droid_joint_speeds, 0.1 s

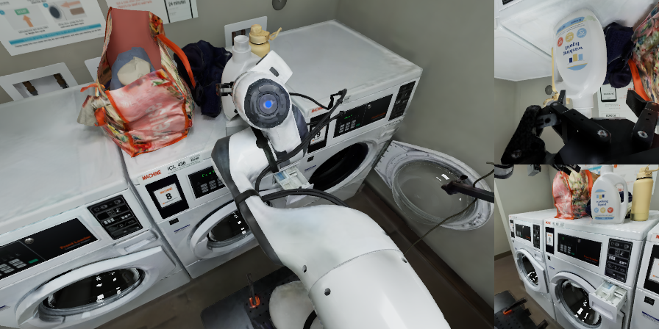R joints -23 -43 16 -141 -7 159 23, 521 -58 251, 82 -30 -49, 37 93 4, 88. Camera -5 204 642, 56 -29 -78, -46 -89 0

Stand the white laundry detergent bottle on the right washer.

[-0.51, 0.43, 0.33, 0.32, -0.25, 0.36, 0.15, 0.00]
